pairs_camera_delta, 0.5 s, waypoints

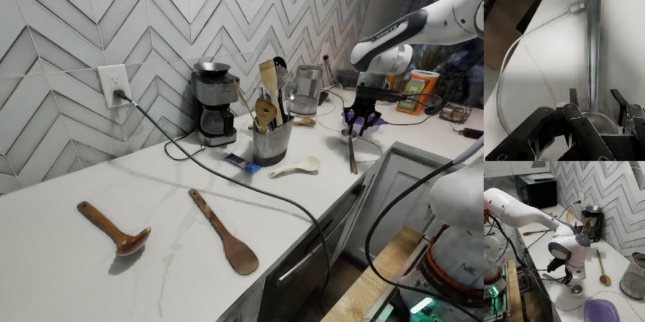R 452 -114 941, -13 92 36, -96 -20 17, 34. Camera 465, 5 -84 -54

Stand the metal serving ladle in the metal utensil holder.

position x=-7 y=+37 z=+20 rotation rx=+0.8 ry=-0.1 rz=+0.2 grip=+1
